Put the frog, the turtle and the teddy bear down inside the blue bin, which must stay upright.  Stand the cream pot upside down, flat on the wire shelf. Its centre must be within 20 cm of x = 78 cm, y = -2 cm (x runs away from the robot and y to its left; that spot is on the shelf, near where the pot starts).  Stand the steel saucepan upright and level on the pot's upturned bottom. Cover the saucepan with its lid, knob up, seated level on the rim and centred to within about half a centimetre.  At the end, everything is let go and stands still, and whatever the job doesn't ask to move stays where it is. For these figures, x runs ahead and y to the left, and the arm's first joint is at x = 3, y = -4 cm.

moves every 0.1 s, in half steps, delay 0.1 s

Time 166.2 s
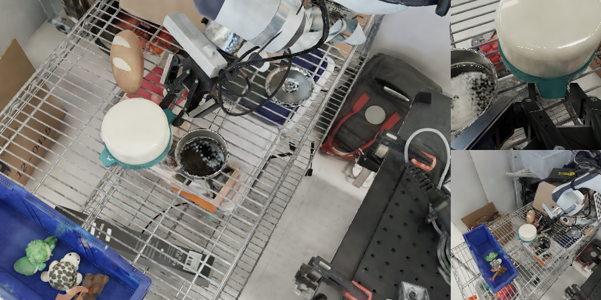C565 R474715367442568455439501579042e578592333

R574426512517488500500
R579418486537474496500
R582418455554462492500
R586424420571448485500
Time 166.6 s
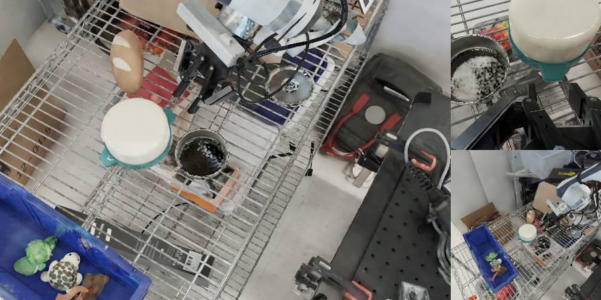C565 R482708370445573459435493575042e580582331

R590428396580436478500
R597438384582428472500
R601446383582424468500
R591460401568430469500
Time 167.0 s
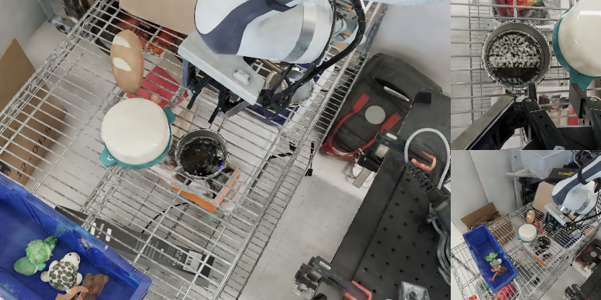C565 R491700358464591478414477546042e580562316

R580472420555440471500
R562484446536456477500
R548490466526468482500
R533494486515482488500
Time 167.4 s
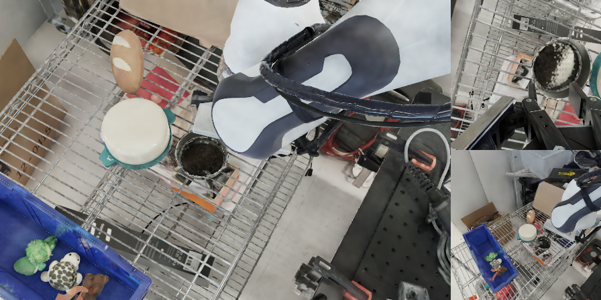C565 R501696345481598497402482513042e579551299

R522496499506490494500
R512496502503496497500
R505494504
R504494501
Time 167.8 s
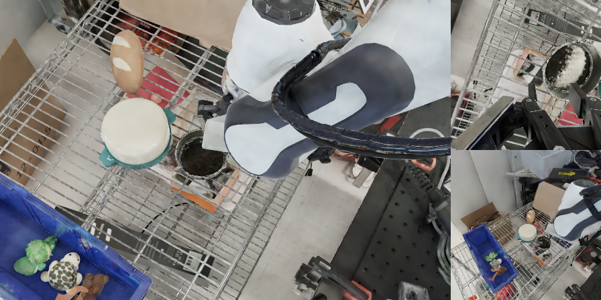C565 R504696345485599501401485507042e579550296

R501494498
R499496496
R501498496
hold
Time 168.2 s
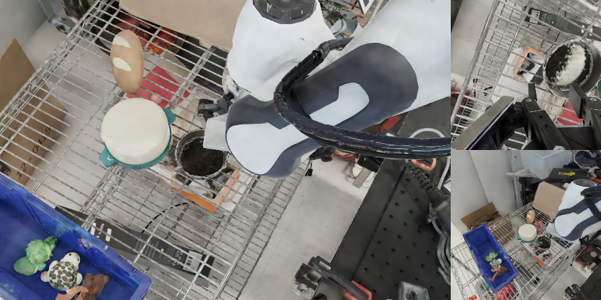C565 R504695345485599501401485506042e580550296

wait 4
R485520505
R473540511
R467572514
R460604516
